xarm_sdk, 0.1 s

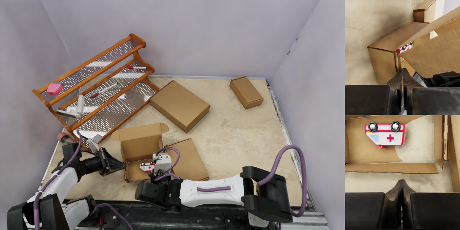R 131 64 49, 67 26 -70, 19 -96 -18, 0. L 192 210 65, 48 -75 -44, 6 -48 88, 0. Camera -89 -3 856, 56 1 -83, 3 -100 0
right.set_servo_cartesian([130.9, 63.6, 49.4, -165.4, -43.9, 1.0])
right.set_gripper_position(0)
left.set_servo_cartesian([191.6, 210.0, 64.9, 116.7, -10.9, 27.3])
left.set_gripper_position(0)

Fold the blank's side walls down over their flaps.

left.set_servo_cartesian([193.4, 212.6, 50.5, 118.7, -10.3, 28.5])
